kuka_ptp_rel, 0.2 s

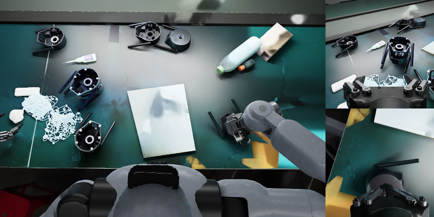R joints -60 -18 22 133 10 -19 -69, 291 -327 147, 13 -1 -99, 92 38 11, 0. L joints 124 -41 -110 -94 -38 23 73, 298 576 235, 72 -38 -58, -47 -89 0, 90. Camera 43 -13 1156, 31 0 -95, 1 -100 1

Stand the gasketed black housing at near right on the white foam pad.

R: PTP_REL {A1 1.41, A2 -0.28, A3 -2.64, A4 -0.87, A5 0.04, A6 0.83, A7 0.61}
R: GRIP(15.0)
